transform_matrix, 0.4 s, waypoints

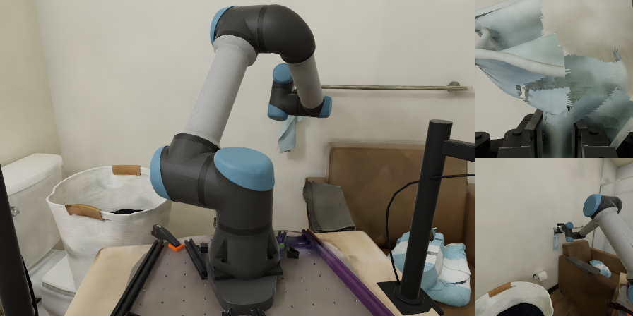R 828 -310 235, 85 -31 -43, -34 -94 0, 15. Camera -628 93 450, 94 -12 -31, -12 -99 0
matrix: 0.403 -0.338 0.850 0.828 -0.144 -0.941 -0.306 -0.310 0.904 0.001 -0.428 0.235; gripper: 0.015

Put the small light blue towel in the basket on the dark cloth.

matrix: 0.532 -0.267 0.804 0.774 -0.134 -0.963 -0.232 -0.181 0.836 0.015 -0.548 0.247; gripper: 0.000
